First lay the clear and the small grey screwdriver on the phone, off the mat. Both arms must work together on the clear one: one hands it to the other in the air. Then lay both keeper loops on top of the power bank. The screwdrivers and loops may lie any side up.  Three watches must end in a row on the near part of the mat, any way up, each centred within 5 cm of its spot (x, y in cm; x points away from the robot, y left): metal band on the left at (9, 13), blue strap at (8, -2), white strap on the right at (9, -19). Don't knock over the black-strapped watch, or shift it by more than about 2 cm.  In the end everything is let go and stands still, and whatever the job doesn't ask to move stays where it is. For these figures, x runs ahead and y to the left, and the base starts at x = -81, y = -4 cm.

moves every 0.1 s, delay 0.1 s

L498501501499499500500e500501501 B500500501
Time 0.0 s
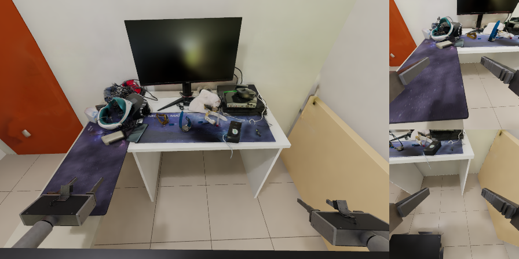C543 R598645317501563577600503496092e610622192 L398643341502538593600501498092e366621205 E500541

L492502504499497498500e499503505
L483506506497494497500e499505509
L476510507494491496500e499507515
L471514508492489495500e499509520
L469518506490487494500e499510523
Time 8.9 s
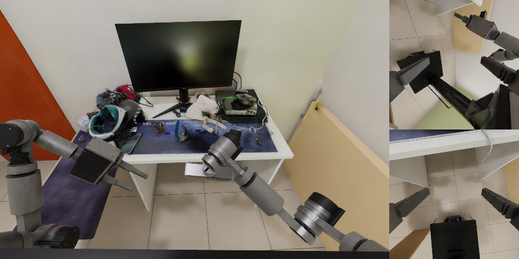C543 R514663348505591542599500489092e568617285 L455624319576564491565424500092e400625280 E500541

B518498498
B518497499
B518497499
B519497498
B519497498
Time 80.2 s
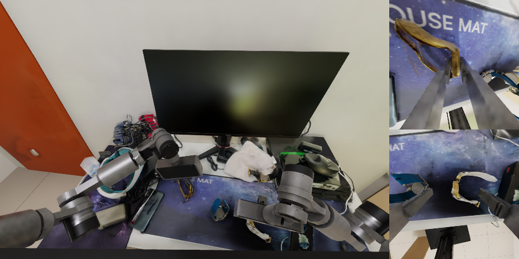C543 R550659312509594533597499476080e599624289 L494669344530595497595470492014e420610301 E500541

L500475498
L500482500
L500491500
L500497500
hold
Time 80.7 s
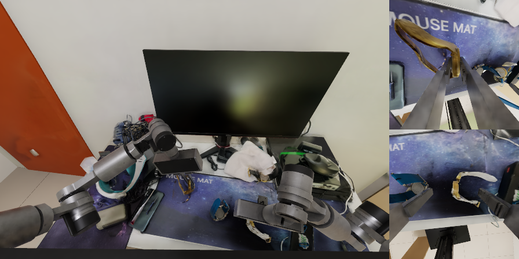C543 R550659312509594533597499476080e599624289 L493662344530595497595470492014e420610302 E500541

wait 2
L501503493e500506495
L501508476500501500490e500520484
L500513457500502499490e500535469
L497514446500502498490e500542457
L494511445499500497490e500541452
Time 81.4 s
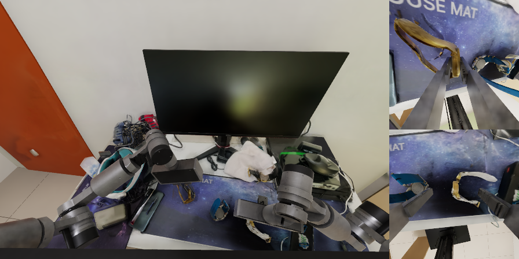C543 R550659312509594533597499476080e599624289 L493665329532595498594468490014e420619293 E500541

L493506454498498496490e500532456
L494503470499497497490e499520470
L497501488e499508488
L499501498
hold
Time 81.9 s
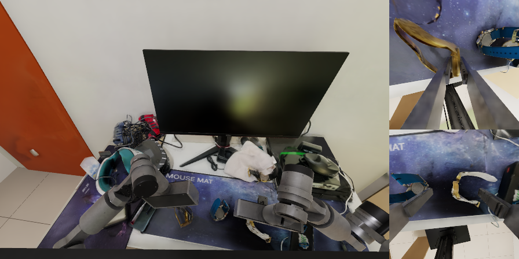C543 R550659312509594533597499476080e599624289 L492666315536593497593464493014e419630278 E500541

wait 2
L499506500
L497512500499501501490
L496514500
L498509501
L499510500
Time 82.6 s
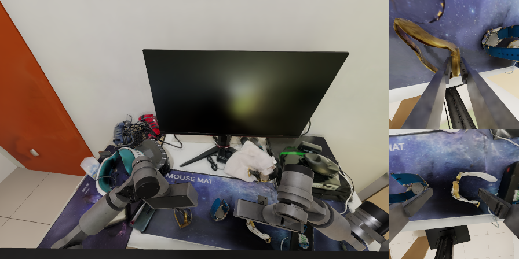C543 R550659312509594533597499476080e599624289 L491671316535594496593465492014e418630278 E500541

L499513500
L499512499
L500506499e502503493
Le504502495
L499501500500500500523
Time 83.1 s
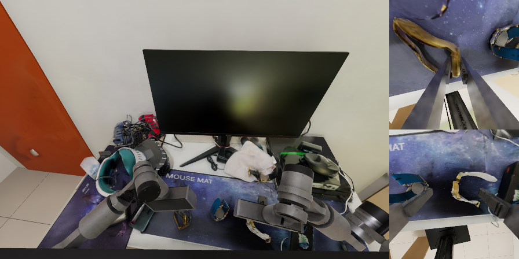C543 R550659312509594533597499476080e599624289 L490675316535594496593465492014e417632276 E500541

L500500500500500500523
L500500500500500500517
hold
hold
hold
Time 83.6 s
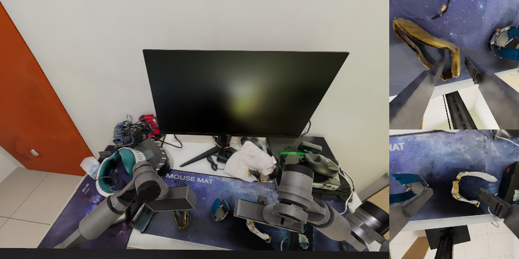C543 R550659312509594533597499476080e599624289 L490675316535594496593465492036e417631276 E500541

hold
L497492500
L493483501
L491471501500500500540
L490462501500500500540
L495459501500500499534
L499459501500500500521
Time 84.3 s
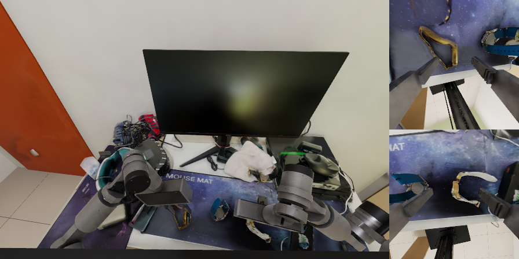C543 R550659312509594533597499476080e599624289 L485660316535594496593465492073e419629280 E500541

L501469501501500500507
L501478501
L500490500
L500497500
hold
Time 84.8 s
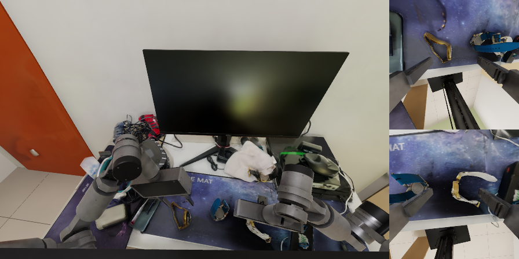C543 R550659312509594533597499476080e599624289 L486650317535594497593465492080e423625285 E500541

hold
hold
hold
hold
hold
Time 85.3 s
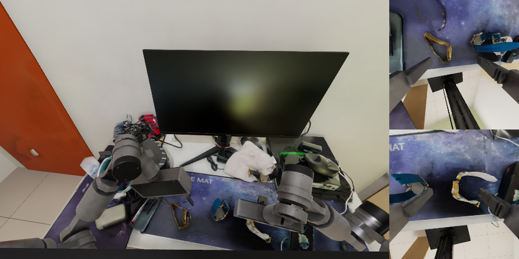C543 R550659312509594533597499476080e599624289 L486650317535594497593465492080e423625285 E500541

hold
hold
hold
hold
hold
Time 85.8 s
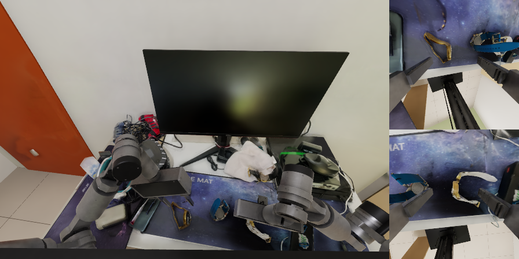C543 R550659312509594533597499476080e599624289 L486650317535594497593465492080e423625285 E500541

hold
hold
hold
hold
hold
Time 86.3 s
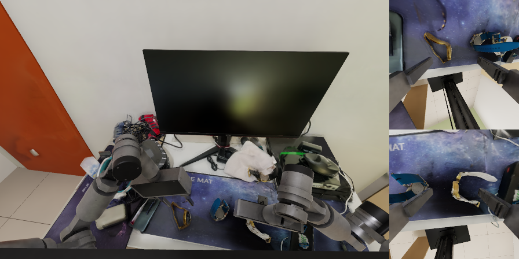C543 R550659312509594533597499476080e599624289 L486650317535594497593465492080e423625285 E500541

done
